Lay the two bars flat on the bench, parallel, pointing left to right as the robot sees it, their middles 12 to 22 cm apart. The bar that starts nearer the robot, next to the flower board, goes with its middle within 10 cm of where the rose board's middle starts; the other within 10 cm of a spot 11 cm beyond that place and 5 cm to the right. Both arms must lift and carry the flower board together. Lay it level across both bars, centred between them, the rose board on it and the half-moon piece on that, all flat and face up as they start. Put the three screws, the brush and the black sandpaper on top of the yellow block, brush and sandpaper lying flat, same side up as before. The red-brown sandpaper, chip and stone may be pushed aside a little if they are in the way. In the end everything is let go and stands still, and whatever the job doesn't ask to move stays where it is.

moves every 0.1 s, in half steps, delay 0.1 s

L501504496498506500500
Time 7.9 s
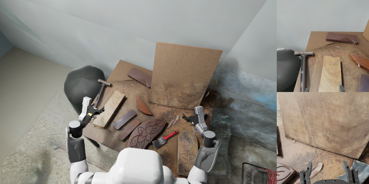C561 R592769358484558580598500519071e577760235 L433764370528555579594501466070e424757243

L505508493494514503500
L504516487491522506500
L508518485489530508500
L505522483487534510495
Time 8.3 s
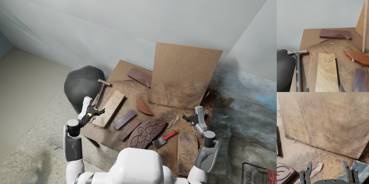C561 R592769358484558580598500519071e577760235 L435766367537559572589500454070e417754244

L503522483486534512495
L503522483486534512492
L505520483488536512495
L505520483490536514492
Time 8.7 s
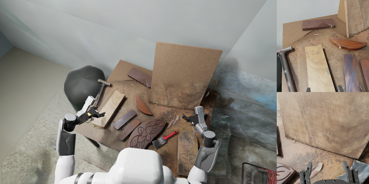C561 R592769358484558580598500519071e577760235 L437770363548568555574501433064e404746249

L505520483490534514494
L505522483490534514491e443436536
L506522485490536514494e446430539
L499524482491536518491
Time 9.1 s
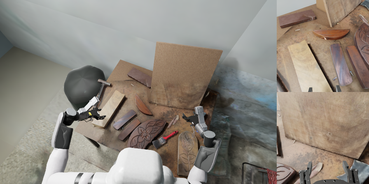C561 R592769358484558580598500519071e577760235 L440774359554576536554501416054e394736255

L503520483493534517493
L506518485495534517491
L508518485496536515494e482456541
L508518485496536515491e484454541
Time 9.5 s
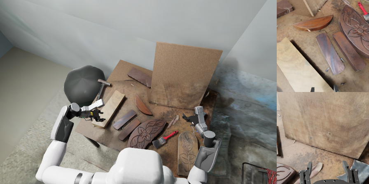C561 R592769358484558580598500519071e577760235 L442779355552583518530501405044e390728263

L500520486497534519494
L506518485499534516491
L510518484499534516494
L510520484501536516491
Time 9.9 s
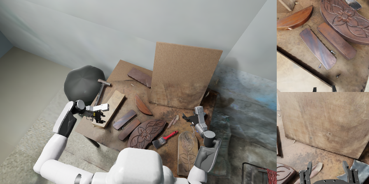C561 R592769358484558580598500519071e577760235 L443783351545589503505501400034e389722271

L506518485501536516494
L504518485503536518492
L504516485503536518495
L507516483505536515495
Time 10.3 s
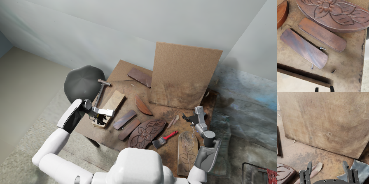C561 R592769358484558580598500519071e577760235 L445788347534594494479501402025e388716277

L508518485506536515500
L511518482506536515500
L513518482506536515500
L513518482506536513500
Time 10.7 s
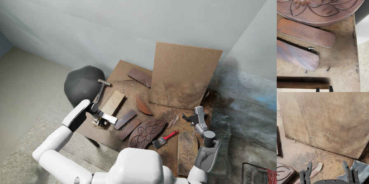C561 R592769358484558580598500519071e577760235 L445792344520598491455502411021e389713282

L513520480508536513500
L511518482508536513500e503480516
L514516484508532509500e501476518
L507508491507522507500
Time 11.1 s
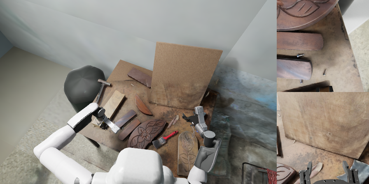C561 R592769358484558580598500519071e577760235 L448796340509599493434501425021e390711284

L505508491505518507500
L505510491505518505500
L509510491505518505500e502482510
L507508491505516505500e500478512
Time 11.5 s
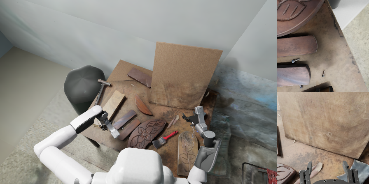C561 R592769358484558580598500519071e577760235 L448798339504600496424500435021e390710286

L503506495505516505500
L505506495505516503500
L505504495504510501500
L506502497
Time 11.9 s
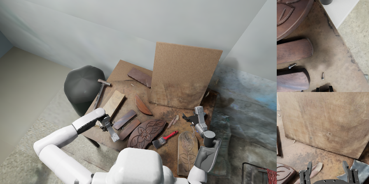C561 R592769358484558580598500519071e577760235 L449799338500600499418500443021e391707287

Le501492504
Le501492504
hold
hold
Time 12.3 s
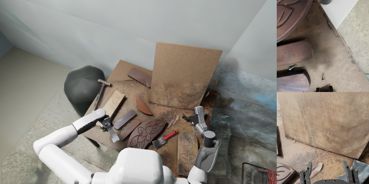C561 R592769358484558580598500519071e577760235 L449800337500600500417500444021e391706287

hold
hold
hold
hold
hold
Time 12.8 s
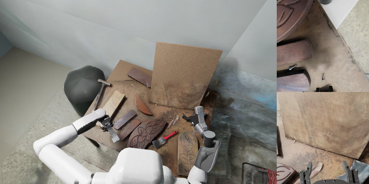C561 R592769358484558580598500519071e577760235 L449800337500600500417500444021e391707287

L500520498500506500500
L500540498500512500500
L499558494498510500500
L499564496
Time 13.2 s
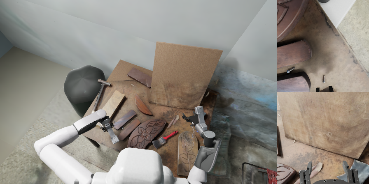C561 R592769358484558580598500519071e577760235 L449804338501600501415501448021e391708288

L499554494
L499542494e513504516
L500526498498502500489e510496515
L498512502498502502489
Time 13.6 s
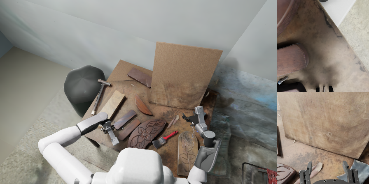C561 R592769358484558580598500519071e577760235 L449814337501600500414501449020e394710290

L500504502500500500482
L502502500500500500487
L500500498500500500493
L500500498500500500493
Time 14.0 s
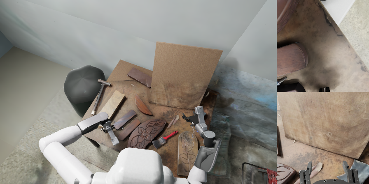C561 R592769358484558580598500519071e577760235 L449815337501600500414501449007e394710291

L500502498500500500493
L500486498
L500470500
L500450502
L500440502
L502448502
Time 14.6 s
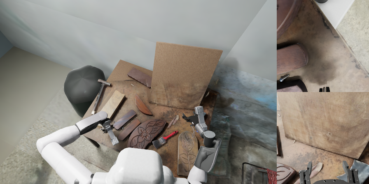C561 R592769358484558580598500519071e577760235 L449808336500600499414500449007e393707290

L502458502
L500478500e496480503
L500490502e501484506
hold
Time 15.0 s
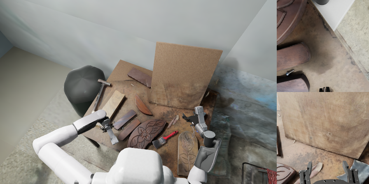C561 R592769358484558580598500519071e577760235 L449802336501600500414500449007e391704289

hold
hold
hold
L497490517500506500493
L491482530500512500493
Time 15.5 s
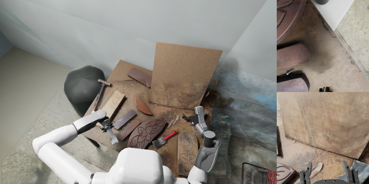C561 R592769358484558580598500519071e577760235 L449802336501600500413500450007e391703289

L484474553500516502493
L480472566500520500493
L482476562502518500493
L482480562502518500493e519478529
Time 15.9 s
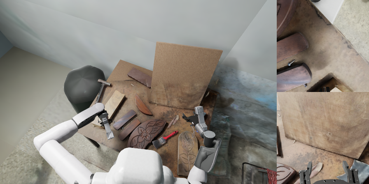C561 R592769358484558580598500519071e577760235 L446797345500600499408500461007e393701293

L481482568502524500493e526476536
L475482573502522502493
L475486571500522502493
L477488571500524502493
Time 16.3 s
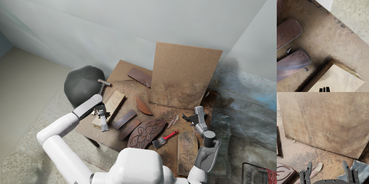C561 R592769358484558580598500519071e577760235 L442794358501600499403501477007e398698299

L479486568502522502493
L480494566502520500493
L482504562500518500493
L485508547500514500493
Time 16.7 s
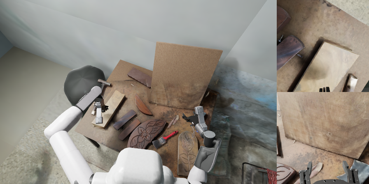C561 R592769358484558580598500519071e577760235 L437792372500600500400500494007e405699305

L496520523500508500493
L501530506e518504511
L504532497e514502510
L496522501
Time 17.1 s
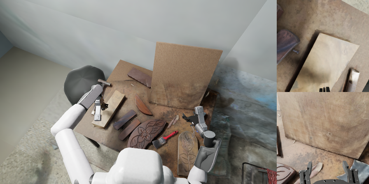C561 R592769358484558580598500519071e577760235 L436797376501600500400501498007e410701308

L498518500
L500514498
L500514498
L500514500
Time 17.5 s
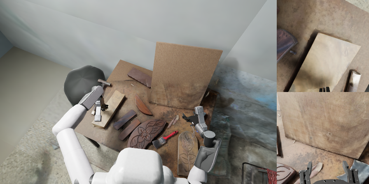C561 R592769358484558580598500519071e577760235 L436800376500600500400500499007e412702309

L500516500e511494508
L500516500e512490510
L496508501
hold
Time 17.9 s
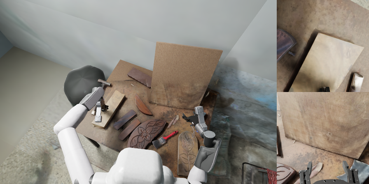C561 R592769358484558580598500519071e577760235 L436803376500600499400500499007e413701310

hold
L502498502500500500514
L502498502500500500508
L500500502500500500505
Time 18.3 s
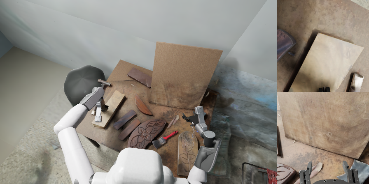C561 R592769358484558580598500519071e577760235 L436803376500600500400500499012e413701310

hold
hold
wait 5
L500480500
L500458500
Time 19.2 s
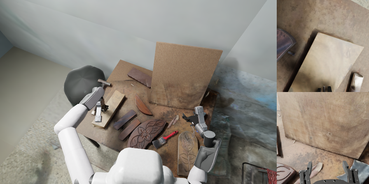C561 R592769358484558580598500519071e577760235 L436802376500600499400500499015e413700310

L510432498500494500500
L523420492498488500500
L544450485496478501500
L557484479496472499500
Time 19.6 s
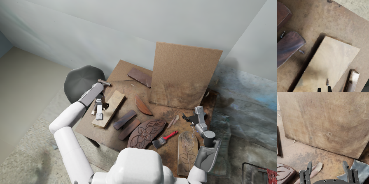C561 R592769358484558580598500519071e577760235 L440790374501600497400501491015e411695309

L547502476494480501500
L547502478494478499500
L559504474494472499500
L549504478494480499500
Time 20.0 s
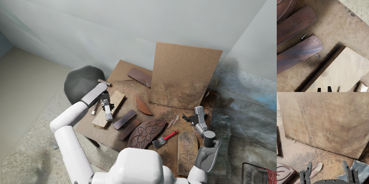C561 R592769358484558580598500519071e577760235 L451790370503600493404501471015e412693310

L553504475493480497505e516486510
L558504472493470497505e516486510
L547502478496478501500
L547504476496478499500
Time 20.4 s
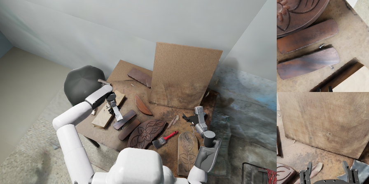C561 R592769358484558580598500519071e577760235 L462791365506599490411501454019e415692312

L558504472493472497500
L552504473493480497500
L553504475493480497506e515492508
L560504472493472495506e515492508
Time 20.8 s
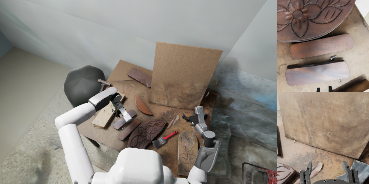C561 R592769358484558580598500519071e577760235 L473792360511599487420501439020e417692313

L547502478495478497500
L549504476495478497500
L560506472495472495500
L554504471495480495500
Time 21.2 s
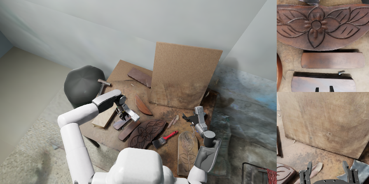C561 R592769358484558580598500519071e577760235 L483793356516598487434501425024e419692314

L552504473495478495506
L562504472497470494506
L552504471497478494500
L552504471495480495500
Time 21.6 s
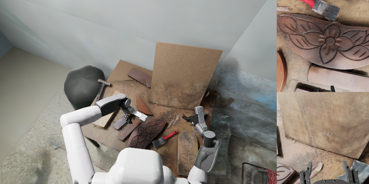C561 R592769358484558580598500519071e577760235 L495794351522597488449501414029e421695315

L560504472495472493500
L554504471497478492500
L552504471497478494505
L562504470497472492505
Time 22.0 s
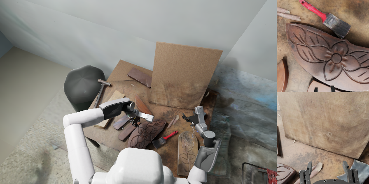C561 R592769358484558580598500519071e577760235 L505794347528595491465501406030e422699315

L554504471497480492500
L552506469497478494500
L560504470497472494500
L555502467497480492500
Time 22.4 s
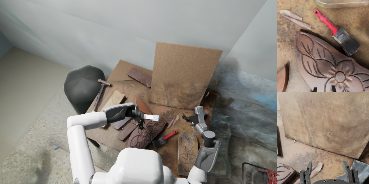C561 R592769358484558580598500519071e577760235 L516795342534594496484502401034e424706314

L554504469497478492500e512558486
L562506470497472492500
L557504464497478492500
L555504465499478492500
